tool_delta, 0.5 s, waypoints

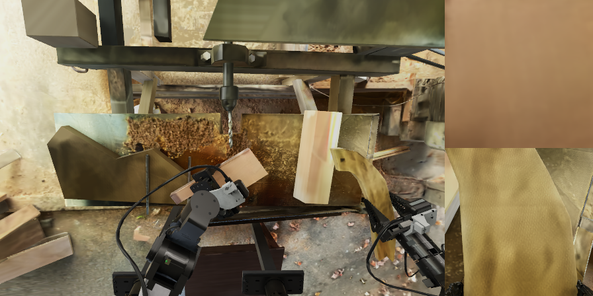R 421 515 -230, -25 77 59, 94 4 34, 61. L 15 542 -184, 49 82 30, 56 -3 -83, 91. Camera 637, 1 99 -17, 100 -1 0

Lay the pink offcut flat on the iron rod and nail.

R500500500500500500483 L397448397452507571485
